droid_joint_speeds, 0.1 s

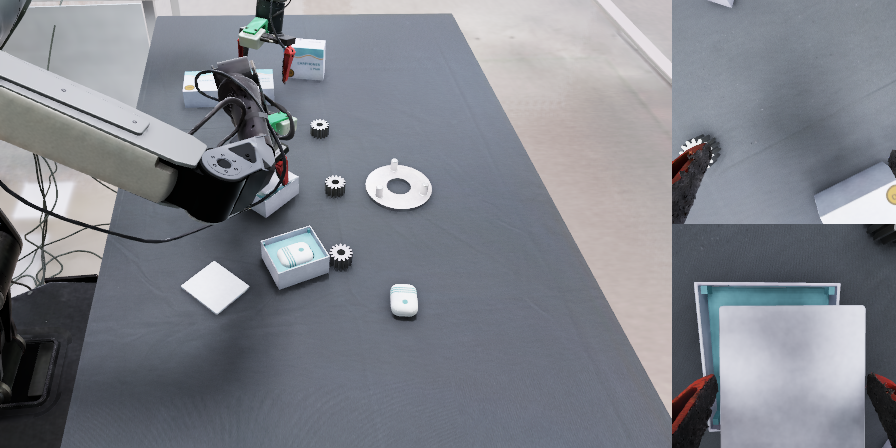R joints 19 162 -65 -36 -88 53, 385 -35 74, 21 11 -97, 69 -72 7, 77. L joints -32 134 -72 -8 75 61, 397 209 151, -17 -29 -94, -85 52 0, 99. Camera 369 -921 820, 12 70 -71, 99 -14 4

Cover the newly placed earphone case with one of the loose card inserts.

[-0.05, 0.10, -0.05, -0.13, -0.04, 0.00, 0.30, 0.00, 0.00, 0.00, 0.00, 0.00, 0.00, 0.00]
